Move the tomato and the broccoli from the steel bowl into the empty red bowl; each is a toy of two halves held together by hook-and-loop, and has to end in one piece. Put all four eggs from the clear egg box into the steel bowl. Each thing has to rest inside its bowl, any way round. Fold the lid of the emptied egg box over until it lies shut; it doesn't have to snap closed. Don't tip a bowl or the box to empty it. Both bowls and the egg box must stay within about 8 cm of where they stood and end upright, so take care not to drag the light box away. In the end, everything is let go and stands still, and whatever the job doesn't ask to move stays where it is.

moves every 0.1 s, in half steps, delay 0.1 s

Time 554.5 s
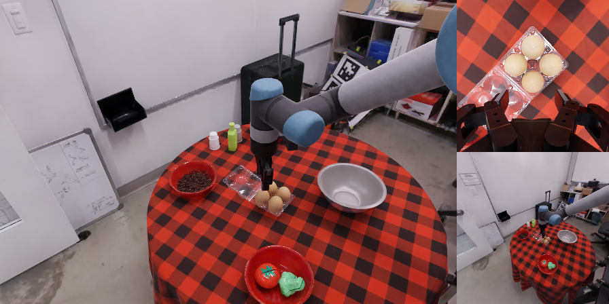C539 R518655406500600500511500401063

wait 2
R498524499
R497550497
R495574496
R495590496500498500500
R495590495
R497584495
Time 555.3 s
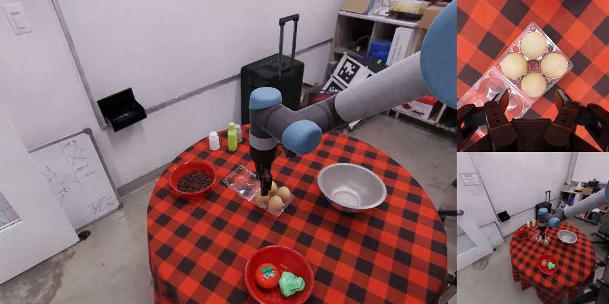C539 R517663406500600500511500401063

R500562494
R500540494
R500524494
R499512496
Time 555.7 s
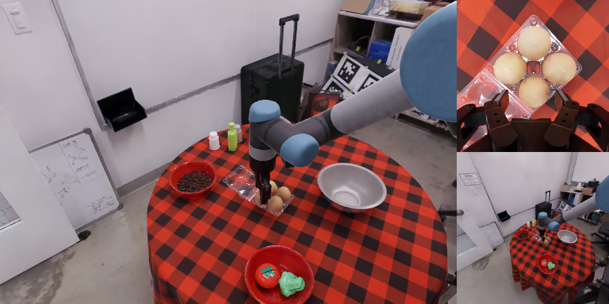C539 R517670406500600500511500401063

R499506496500500500460
R499502496500500500460
R501500496500500500460
R501498496
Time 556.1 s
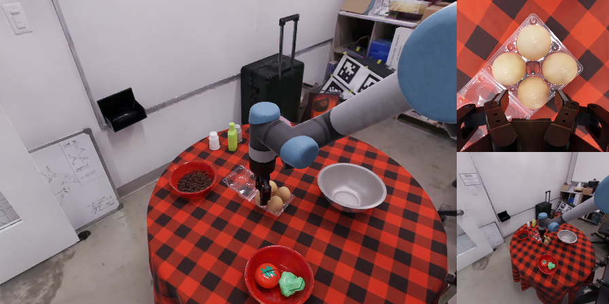C539 R517670406500600500511500401045

R501474498500500500460
R501452498500500500460
R509402498500500500460
R517360498500500500460
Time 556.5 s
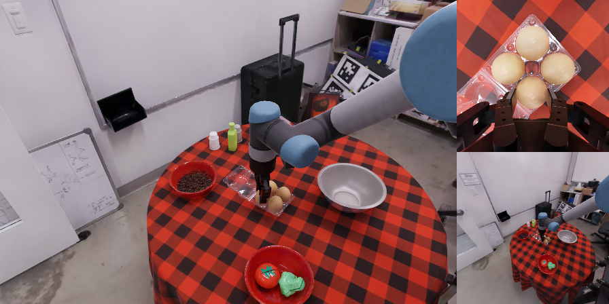C539 R518666405500600500511500401040

R564354501
R607360502
R654398505
R687432505
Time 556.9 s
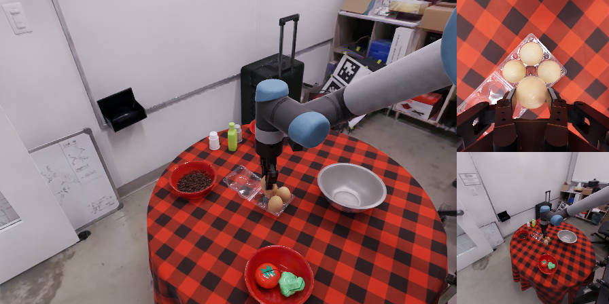C539 R528650405500600500511500401040

R708460505
R718478506
R718490506
R716500505
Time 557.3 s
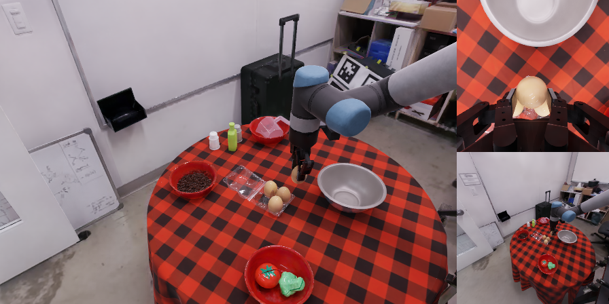C539 R550648406500600500511500401040

R681506504
R651510502
R601506501
R562502500
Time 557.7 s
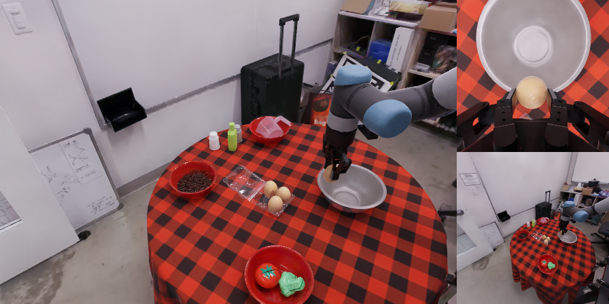C539 R571649407500600499511499401040

R533498501
R516496502
R508494502
R503494503
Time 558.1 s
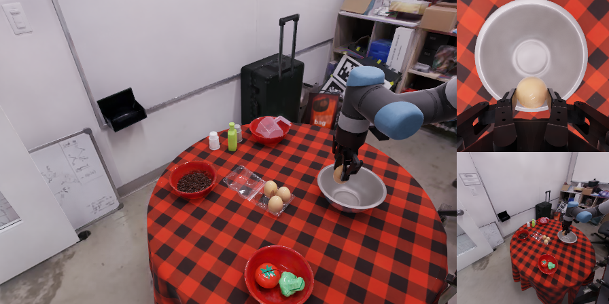C539 R575649406500600500511500401040

R501496502
hold
hold
hold
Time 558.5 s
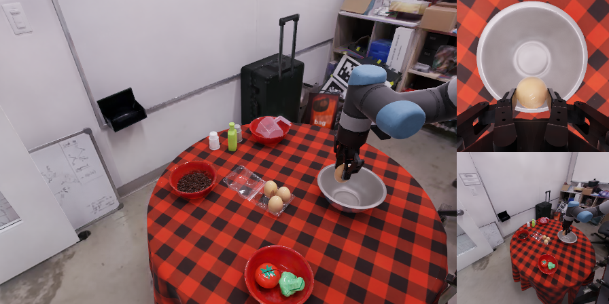C539 R576649407500600500511500401040

hold
R498522499
R498542499
R496574499
R497598497
R497604495
R499602496
